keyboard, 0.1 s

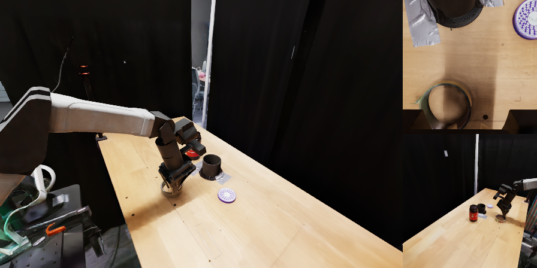R -83 432 411, 22 96 17, 62 0 -78, 34. Camera 480, 2 47 88, 100 -5 0

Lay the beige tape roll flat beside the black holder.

> a6 r12 s4 i1 l2 z10
